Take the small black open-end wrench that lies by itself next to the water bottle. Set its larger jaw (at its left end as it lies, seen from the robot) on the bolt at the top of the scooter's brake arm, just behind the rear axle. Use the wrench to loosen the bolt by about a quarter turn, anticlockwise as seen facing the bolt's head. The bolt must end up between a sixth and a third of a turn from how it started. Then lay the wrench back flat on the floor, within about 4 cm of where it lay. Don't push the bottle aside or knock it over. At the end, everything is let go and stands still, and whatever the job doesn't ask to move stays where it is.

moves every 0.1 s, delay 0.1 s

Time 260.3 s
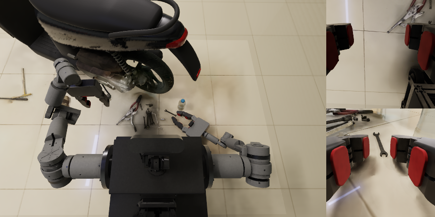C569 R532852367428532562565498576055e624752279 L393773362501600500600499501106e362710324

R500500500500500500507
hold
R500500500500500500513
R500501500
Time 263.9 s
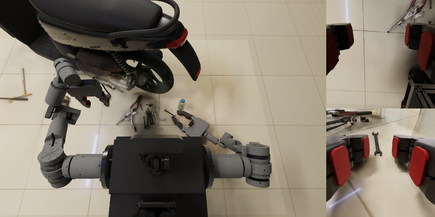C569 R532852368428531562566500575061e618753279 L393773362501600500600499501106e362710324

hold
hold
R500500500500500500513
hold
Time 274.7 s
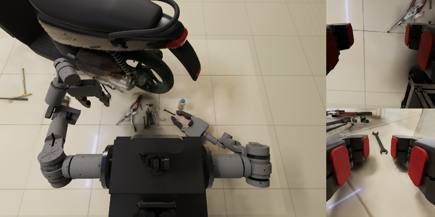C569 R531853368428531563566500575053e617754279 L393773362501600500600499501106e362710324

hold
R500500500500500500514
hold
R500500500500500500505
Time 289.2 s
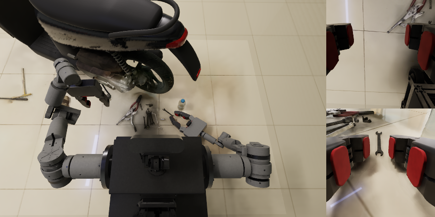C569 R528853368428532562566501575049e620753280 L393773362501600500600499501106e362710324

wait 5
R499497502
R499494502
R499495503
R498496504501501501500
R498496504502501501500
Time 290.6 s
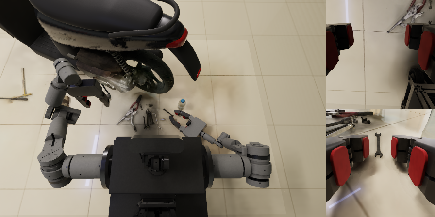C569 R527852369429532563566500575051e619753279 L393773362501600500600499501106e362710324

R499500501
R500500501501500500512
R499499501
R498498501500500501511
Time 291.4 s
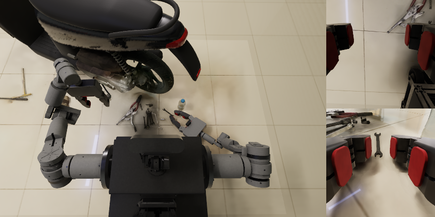C569 R527853369429531564567501574048e616754279 L393773362501600500600499501106e362710324

R499498501
hold
hold
hold
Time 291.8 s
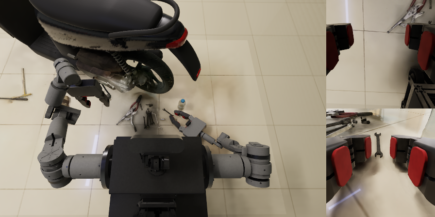C569 R527853369429531564567501574048e616754279 L393773362501600500600499501106e362710324

hold
hold
R500500501
hold
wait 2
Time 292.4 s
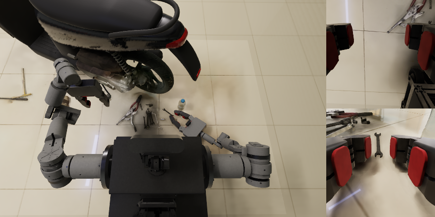C569 R527853369429531564567501574048e615754279 L393773362501600500600499501106e362710324

hold
hold
hold
R500499501499500501500
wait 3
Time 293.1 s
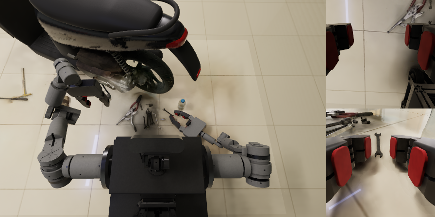C569 R527853369429531563567501575048e615754280 L393773362501600500600499501106e362710324

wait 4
R500500501
hold
hold
hold
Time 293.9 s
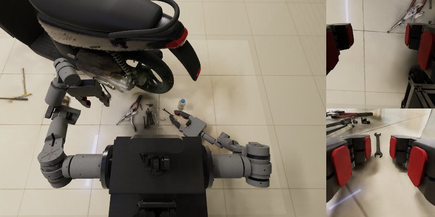C569 R527853369429530563567501575048e615754280 L393773362501600500600499501106e362710324

hold
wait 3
R499500501500500500460
R500500501500500500460
R500500500500501500494
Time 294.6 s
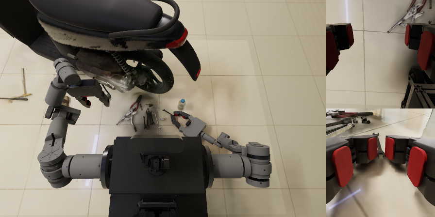C569 R526853369429531563566501575010e614754280 L393773362501600500600499501106e362710324

hold
hold
hold
hold
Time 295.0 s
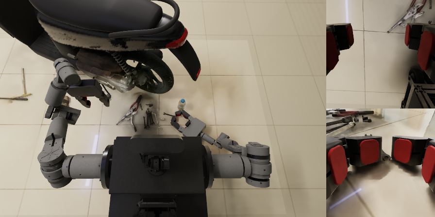C569 R526854368429531563567501575002e614754279 L393773362501600500600499501106e362710324

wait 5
R500501500
hold
hold
hold
hold
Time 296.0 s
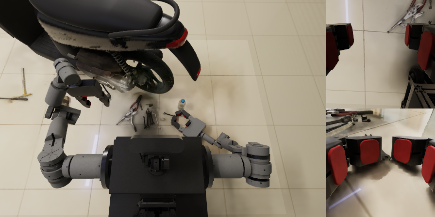C569 R527854368429531563567500575002e614754279 L393773362501600500600499501106e362710324

hold
hold
hold
R500501500
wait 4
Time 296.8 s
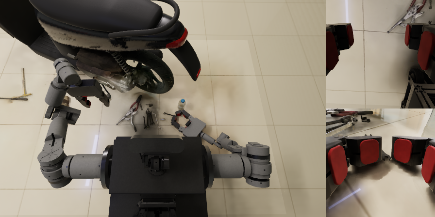C569 R527854369429531563567500574002e613755279 L393773362501600500600499501106e362710324

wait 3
R500501500
hold
R499501500499500500499e504499502
Re504499502
hold
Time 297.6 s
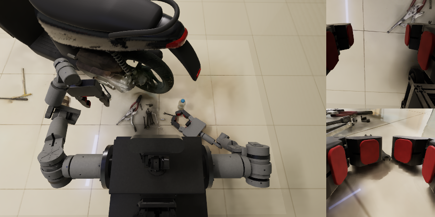C569 R527854369429531563567501574002e613755279 L393773362501600500600499501106e362710324

hold
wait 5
R501502500
hold
hold
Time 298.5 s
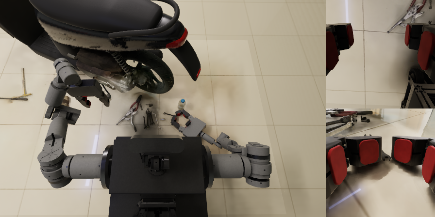C569 R527854369429531563567501574002e613755280 L393773362501600500600499501106e362710324

hold
hold
R500500500
R500499500499499500499
R501499500e514496502
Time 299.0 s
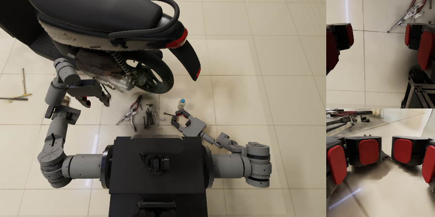C569 R527854369429531563567501574002e614754280 L393773362501600500600499501106e362710324

R501498500
R501497500499500498499e519495500
R500497500e522494500
R503499502499500497499
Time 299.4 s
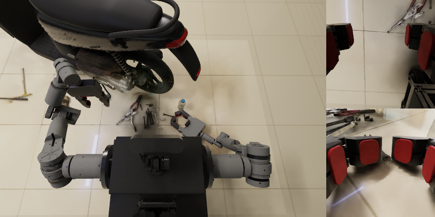C569 R525854367429534561566502575002e620753280 L393773362501600500600499501106e362710324

R501499501498500497499
R501499501497500496499
R502500501496501496499
R502500502496501495499
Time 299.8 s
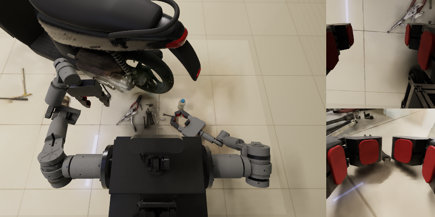C569 R525853367430539560566502575002e628750280 L393773362501600500600499501106e362710324

R501501501496500494499
R502501501496500494499
R502501501495500494499
R501502501495500494499
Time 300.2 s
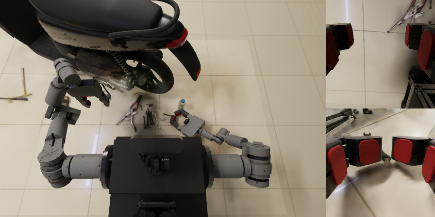C569 R525853368434548558566502575002e634746281 L393773362501600500600499501106e362710324

R501502502495500494499
R501502501497500497499
R502501501
R502500502
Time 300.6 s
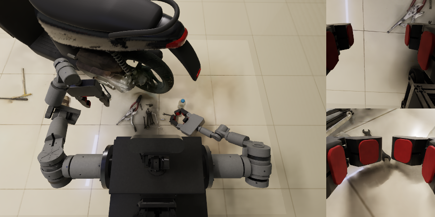C569 R525852369437554555566502575002e637744282 L393773362501600500600499501106e362710324

hold
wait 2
R499500499499500498499
R498501498498501496499
R498501499498501497499
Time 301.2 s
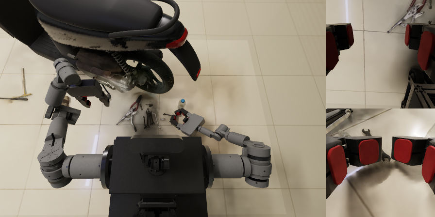C569 R526853369438556555567501575002e637744281 L393773362501600500600499501106e362710324

R498502497497501497499
R498501498496501496499
R497500497496501497499
R498501497497501496499
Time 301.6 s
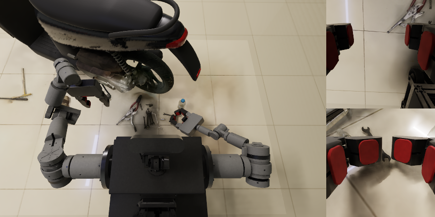C569 R525853368442562553568501573002e636747275 L393773362501600500600499501106e362710324

R498501498496501495499
R497502497497501497499
R497501498497501497499
R498501498496501495499
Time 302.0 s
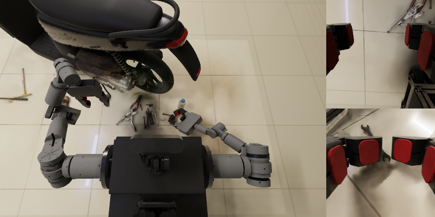C569 R524853368446567551569501572002e630752269 L393773362501600500600499501106e362710324

R498501498495501495499
R497501499495501495499
R499501499497501497499
hold
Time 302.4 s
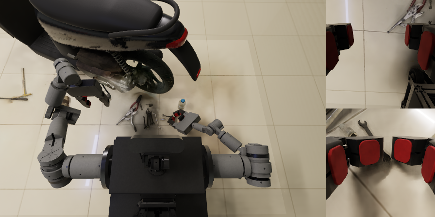C569 R523854366451574547570501571001e625754268 L393773362501600500600499501106e362710324

hold
hold
hold
hold
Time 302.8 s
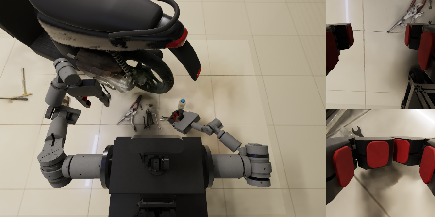C569 R522853366451574547570501571000e624755269 L393773362501600500600499501106e362710324

hold
R497489499498499498500
R494478498497498496500
R494484498497498496530
R495493499498499497530
R497498499498500498528
